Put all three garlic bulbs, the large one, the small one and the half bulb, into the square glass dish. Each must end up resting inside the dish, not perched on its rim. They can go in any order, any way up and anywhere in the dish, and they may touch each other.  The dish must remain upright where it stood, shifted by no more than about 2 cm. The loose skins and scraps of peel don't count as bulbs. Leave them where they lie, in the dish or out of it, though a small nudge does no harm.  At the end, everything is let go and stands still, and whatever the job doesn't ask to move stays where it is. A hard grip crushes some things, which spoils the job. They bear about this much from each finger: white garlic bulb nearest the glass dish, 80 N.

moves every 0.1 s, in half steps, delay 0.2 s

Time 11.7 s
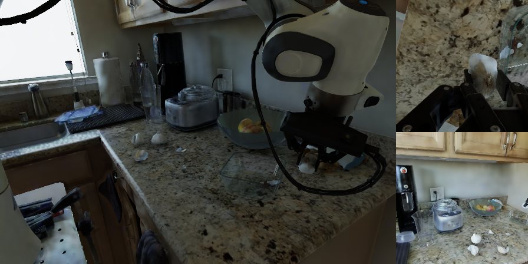C521 R561574383502594533418482554034e461449358

R502504500
R502506500
R504504501
R504504501
R506504501
R506504501
R506504501
R506504501
R488502522493494497490
R469500543485488493490
R453498562479486492490
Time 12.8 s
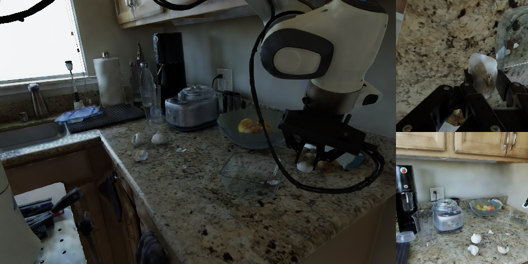C521 R560574383501594533418482554034e460448359

R441494572476484489490
R435488571476484487490
R433484564476484485490
R434490558476484485490
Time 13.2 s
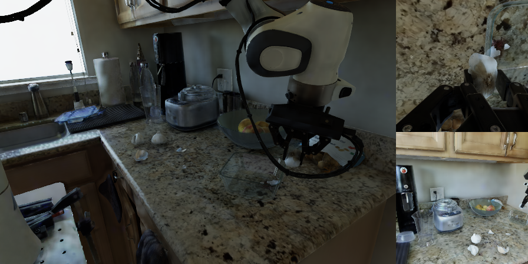C521 R554575393501597523413489548034e456447364

R434498555478484488490
R447524543480486488490
R461544533484488489490
R477540514489492492490
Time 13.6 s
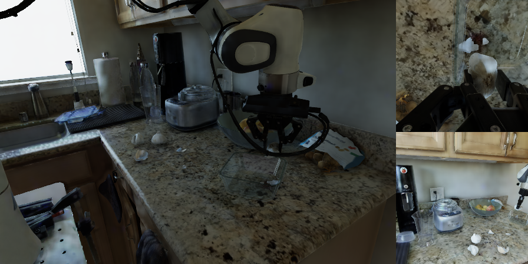C521 R544576406505599510408501539034e449445370

R496548499493496495490
R508550491497500495490
R512552492
R513546496
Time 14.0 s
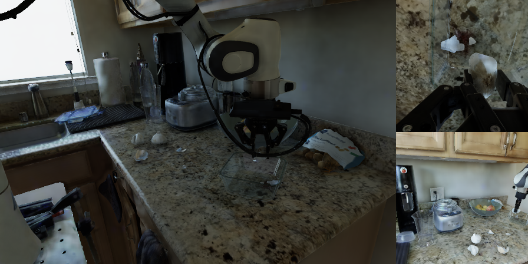C521 R540581408507600506407504535034e448446374

R511540504
R513534509
R514528511
R516526511505502497490
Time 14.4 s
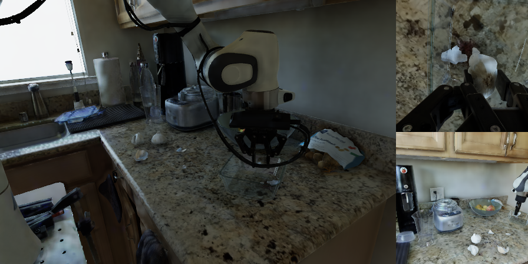C521 R540588407507600503406506535034e450449376

R516524511507502497490
R516524511507502497490
R516522511507502497490
R516518511506502499490
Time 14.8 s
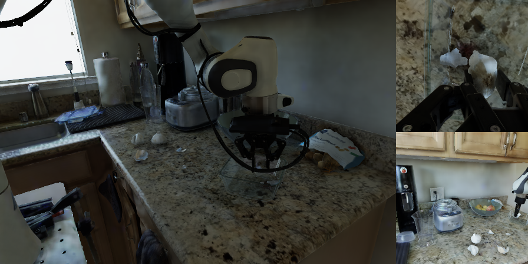C521 R540591407508600502406507535034e451451377

R514514511506502499490
R514510511506502499490
R512510511508502500490
R512508512508502500514
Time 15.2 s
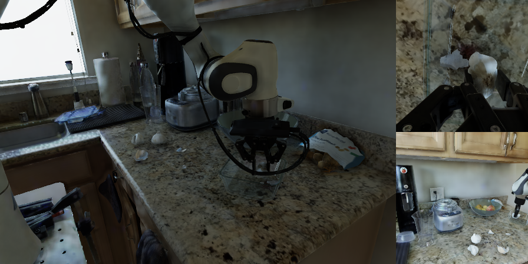C521 R540592406508600502406507535034e452452378

R512508511508502500512
R512506511507502497512
R512506511507502497507
R511506508
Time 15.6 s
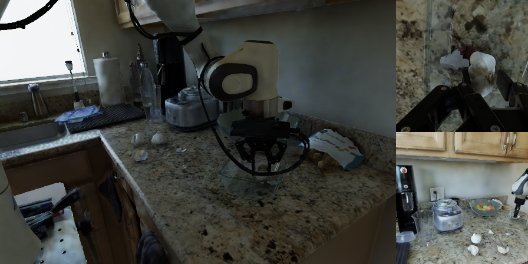C521 R541593407508600503407506535042e452452378

R507506505
R504504503
hold
hold
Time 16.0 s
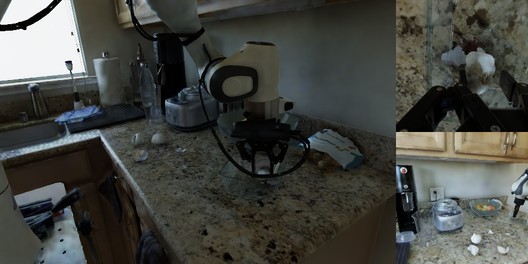C521 R542593408509599505407506536046e453453377

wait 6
R496464497
R493428497
R479402502
R460386507497502504500
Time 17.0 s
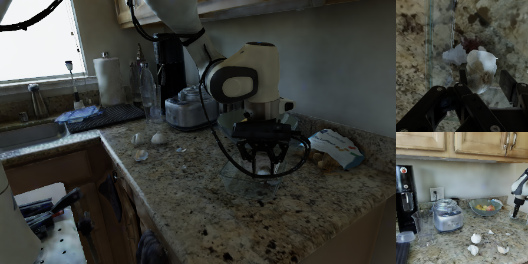C521 R543592409510599506407507536046e452451377

R433402518497508507540
R413424526495512507540
R402454532495516507539
R399478536493516507530
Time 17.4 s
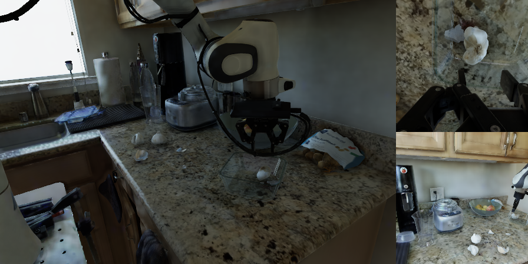C521 R541579413510599508407507537052e447446375

R401490536493518507522
R408496535493518507513
R414496534493518505505
R418494535491518504500
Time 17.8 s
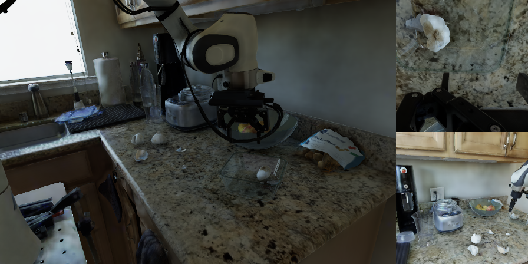C521 R529576422508599507410504542085e440442375

R418494535491518502500
R420494535493518503500
R420494535493518503500
R422494536494518501500
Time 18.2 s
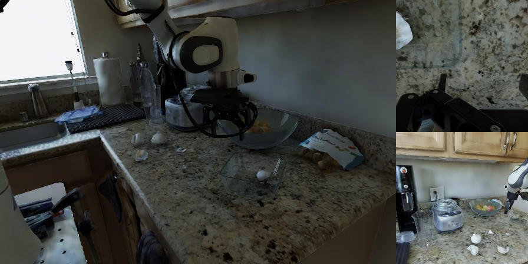C521 R518577432506600506413503549087e436441378

R422494536494518501500
R421494538494518501500
R421494538494518501500
R423494538494518501500
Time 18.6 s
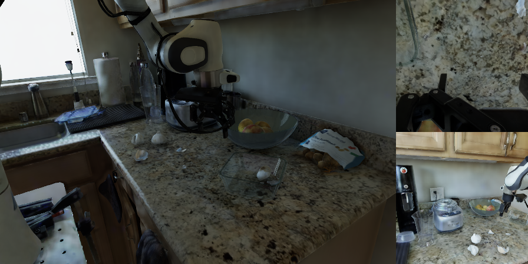C521 R507578441505600505416501555087e432441380

R423496538494518501500
R425496538494518501500
R425498538493518503500
R427500541491518502500
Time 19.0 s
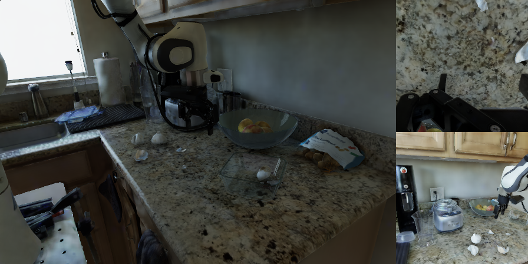C521 R495578451504600505421500561087e427441383

R428500543491518502500
R432502548491516502500
R433504550491516502500
R435508551490518500500
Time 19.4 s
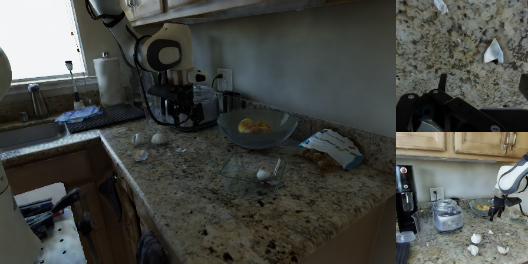C521 R485578459503600505425499566087e423441385

R435510551490518500500
R435510551490518500500
R435510551489518502500
R438510549489518502500
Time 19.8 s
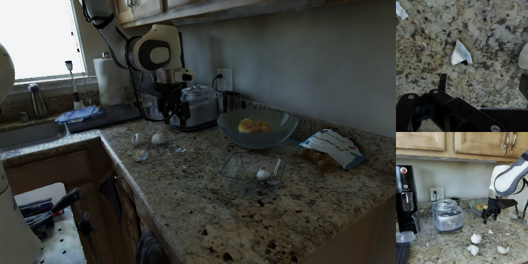C521 R474579468502600505430498571087e420443387

R459508533490514500500
R464508530490512500500
R469508525490512500500
R467508524490512500500
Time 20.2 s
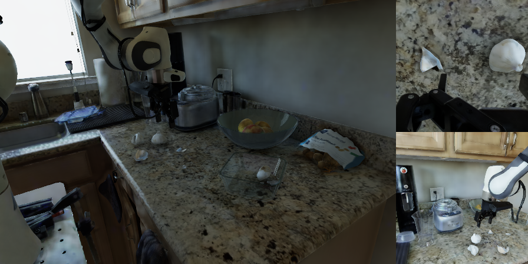C521 R464579477500600504434497575087e416445391

R474506517490510498500
R477506514492510498500
R480506510492508498500
R482504509490508498500
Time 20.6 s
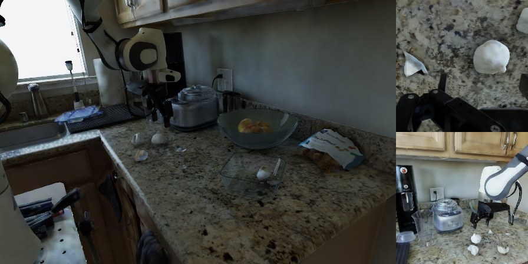C521 R459580482500600504437497578087e415447393

R484504507490508498500
R485504505490508498500
R485504505492508498500
R487504504492508498500
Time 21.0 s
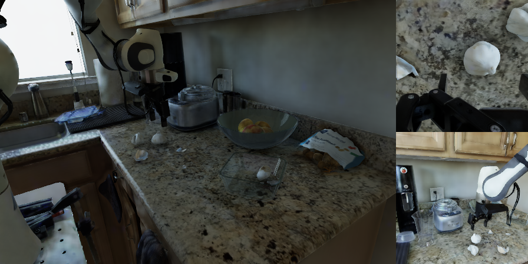C521 R457580484500600504439497579087e414448394

R487504502490506498500
R492504498490506498500
R495504495490504498500
R498504491492504498500
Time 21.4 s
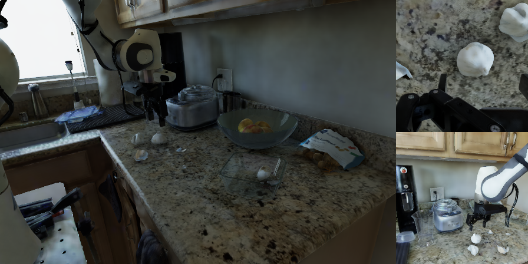C521 R455580486500600504440497580087e413449395

R500502490492504498500
R500502490492504498500
R500502490492504498500
R502502490492504498500
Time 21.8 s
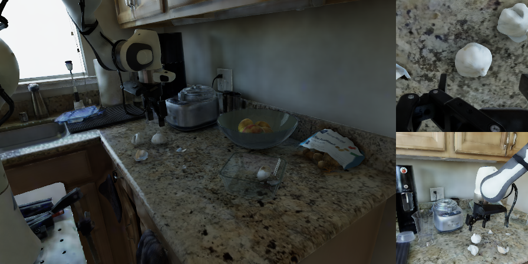C521 R454581486499600503440497580087e413449395

R501500494494502497500
R503500496
hold
hold
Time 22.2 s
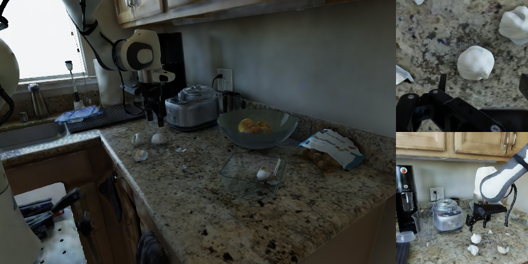C521 R454581485500600500441499581087e413449395

hold
hold
hold
hold
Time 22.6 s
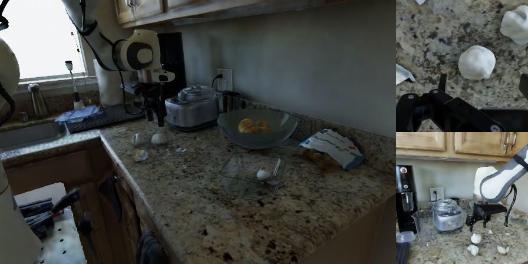C521 R454581485501600500442500581087e413449395

hold
R500526502
R501552506
R500576508
R502590513
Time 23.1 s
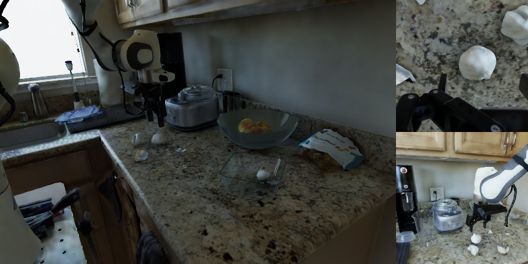C521 R454583484501600499441501581087e412451397

R499584516
R499572518507502503500
R499548518507502505500
R501530518509502506500
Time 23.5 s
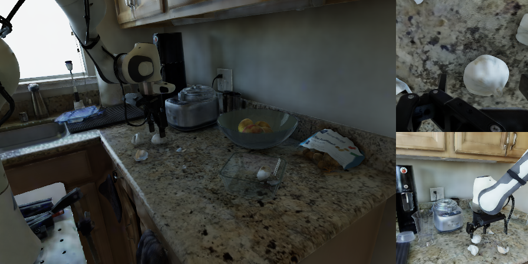C521 R455593483503600496441505580087e412456401

R500514520509502506500
R499506518509502506500
R497504518509502506500
R495504515509502506500
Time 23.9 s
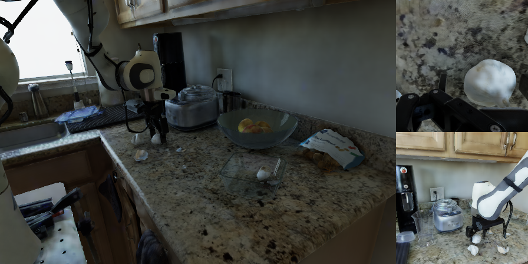C521 R455598484503600496441505581087e413459403

R495504513509502506460
R495506513509502506460
R496504509507500505460
R499504504506498503460
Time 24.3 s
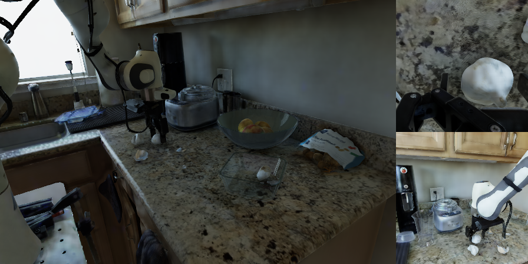C521 R455598485502600497442504581080e413459403

R500502502502498502460
R500500500502498500460
R498500500500500500460
R498500498500500500460
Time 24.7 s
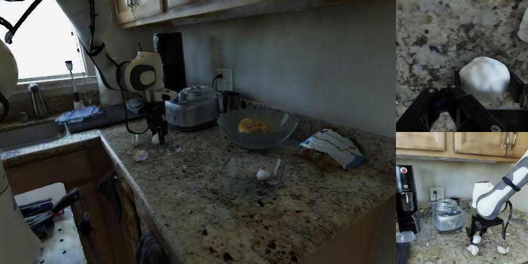C521 R455599486500600500442500581058e415460403

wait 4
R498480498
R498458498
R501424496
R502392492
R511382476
